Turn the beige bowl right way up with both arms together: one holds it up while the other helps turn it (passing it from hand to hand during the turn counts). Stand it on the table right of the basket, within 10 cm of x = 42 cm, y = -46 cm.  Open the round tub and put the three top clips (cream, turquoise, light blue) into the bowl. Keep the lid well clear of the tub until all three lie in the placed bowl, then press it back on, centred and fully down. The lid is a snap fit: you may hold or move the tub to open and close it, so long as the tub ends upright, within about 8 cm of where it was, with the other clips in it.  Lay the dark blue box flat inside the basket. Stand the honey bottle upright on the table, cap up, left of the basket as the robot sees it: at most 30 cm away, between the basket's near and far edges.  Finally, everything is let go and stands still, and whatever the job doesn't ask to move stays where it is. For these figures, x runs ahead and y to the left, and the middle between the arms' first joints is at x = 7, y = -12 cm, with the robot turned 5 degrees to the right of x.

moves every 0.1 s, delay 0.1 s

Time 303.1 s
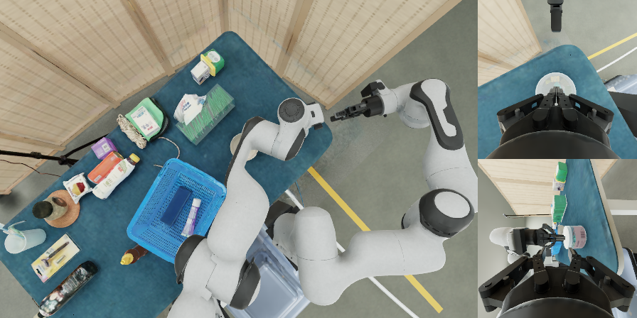C584 R591722314404515475515599503050e629662226 L559735306530595507525499403001e485651198

L501533502
L501522502
L501512502
L501499502
L501487501
L493478499499501504540
L485471497498501509540
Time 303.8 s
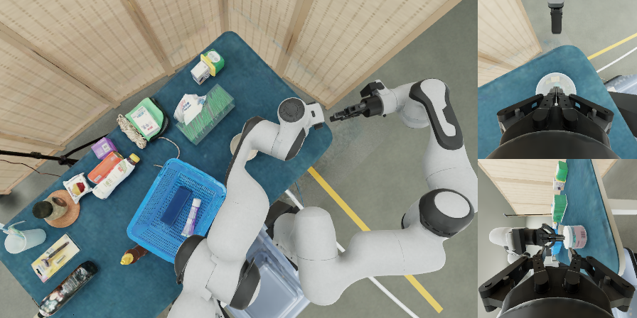C584 R590722314404515475515599503050e629662226 L559734306530595507525500403001e485650198

L470469493496501517540
L458470491495500524540
L461476492495500524540
L469481494497500521540
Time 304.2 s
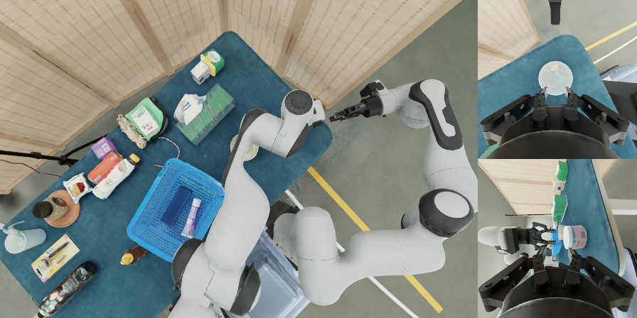C584 R590723314404515475514599503050e629663226 L548724303512599501524498403052e485646197

L485491498499500514533
R500499501 L495498501500500508520
R499499501 L500503502501500504507
L502505504501500503500
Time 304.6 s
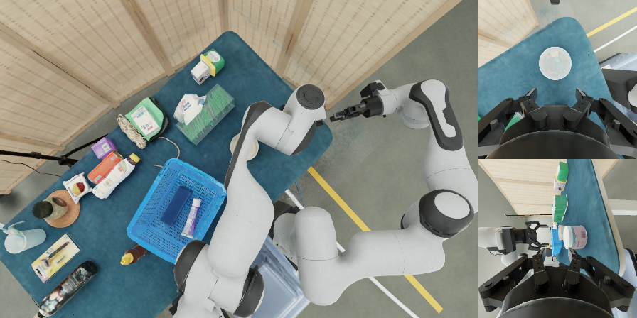C584 R590722314404514476514599503050e630663226 L544720302502600499524498403085e486646196

L501505504
L502504504
L503502504
L504498505
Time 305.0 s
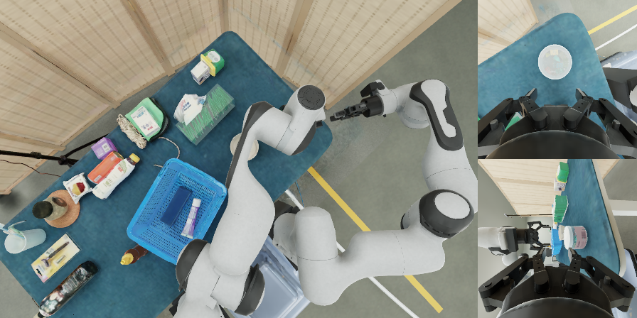C584 R590722314404514475514599503050e630663226 L543723302500600498524499403085e487648197

L502495504
L500494503
L499495502
L498498500
